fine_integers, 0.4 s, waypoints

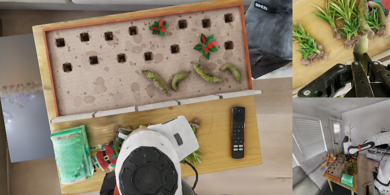R 460 74 138, -9 -4 -100, 31 95 -7, 11. Camera 602 102 777, -6 -5 -100, 0 -100 5
46047,7351,13753,-4856,-30217,818,1091

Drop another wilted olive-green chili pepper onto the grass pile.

42648,6327,8092,-3309,-31131,77,44
